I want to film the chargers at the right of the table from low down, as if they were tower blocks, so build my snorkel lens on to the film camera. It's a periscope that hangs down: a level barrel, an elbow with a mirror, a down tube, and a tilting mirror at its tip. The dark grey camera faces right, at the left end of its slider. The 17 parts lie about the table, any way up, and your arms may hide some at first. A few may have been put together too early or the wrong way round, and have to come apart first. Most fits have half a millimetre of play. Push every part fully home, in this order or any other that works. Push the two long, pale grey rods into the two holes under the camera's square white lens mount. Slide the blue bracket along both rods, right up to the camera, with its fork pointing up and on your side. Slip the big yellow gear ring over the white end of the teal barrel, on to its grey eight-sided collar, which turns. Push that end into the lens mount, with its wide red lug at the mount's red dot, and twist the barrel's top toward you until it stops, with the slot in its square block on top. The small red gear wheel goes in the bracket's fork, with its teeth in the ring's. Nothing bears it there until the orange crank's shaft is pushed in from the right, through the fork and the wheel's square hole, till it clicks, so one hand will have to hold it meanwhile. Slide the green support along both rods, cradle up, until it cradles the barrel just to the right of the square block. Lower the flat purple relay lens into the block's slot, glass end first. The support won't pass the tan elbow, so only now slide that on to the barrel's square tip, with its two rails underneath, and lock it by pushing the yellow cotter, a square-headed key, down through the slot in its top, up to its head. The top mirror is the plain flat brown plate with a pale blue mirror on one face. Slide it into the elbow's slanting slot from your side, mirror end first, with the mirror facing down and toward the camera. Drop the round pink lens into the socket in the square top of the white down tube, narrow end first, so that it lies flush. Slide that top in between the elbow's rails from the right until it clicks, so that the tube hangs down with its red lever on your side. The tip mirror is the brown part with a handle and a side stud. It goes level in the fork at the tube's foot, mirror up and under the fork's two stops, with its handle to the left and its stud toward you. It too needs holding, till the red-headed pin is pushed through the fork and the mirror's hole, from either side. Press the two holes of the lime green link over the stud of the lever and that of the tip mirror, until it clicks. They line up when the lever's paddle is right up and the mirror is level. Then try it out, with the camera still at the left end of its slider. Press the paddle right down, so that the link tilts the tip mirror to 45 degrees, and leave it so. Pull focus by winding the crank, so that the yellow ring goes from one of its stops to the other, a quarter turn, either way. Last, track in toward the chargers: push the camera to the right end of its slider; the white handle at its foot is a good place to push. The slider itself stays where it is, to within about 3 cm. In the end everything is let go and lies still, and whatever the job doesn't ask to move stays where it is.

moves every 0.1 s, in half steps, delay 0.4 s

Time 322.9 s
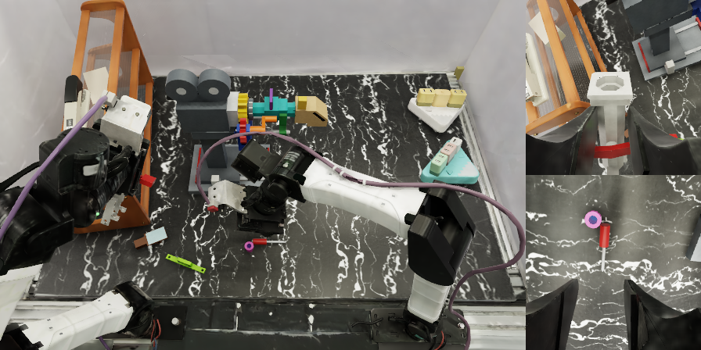C559 R492706341461592499493498600045 L437639348509541591592532477026

R477520495503508488500 L502460504513502494490
R482516498503508490500 L500460504511502495490
R480514500503506492500 L498464504511500495490
R482514500505506491500 L498474504508500497490
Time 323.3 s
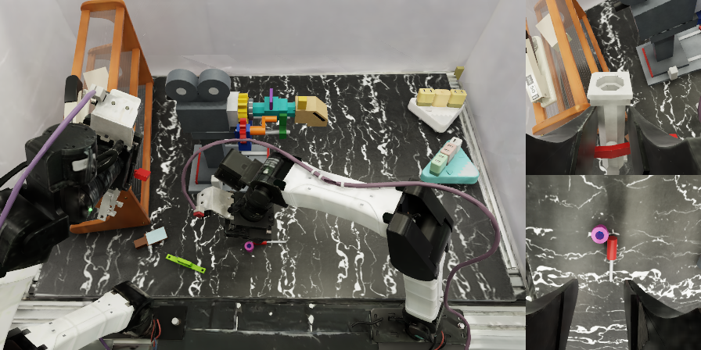C559 R488709339467594499497500600045 L436637348509539592592531478026

R482514498505504491500 L500492504
R484514498505504491500
R486510502505504493500
R491506505505504493500
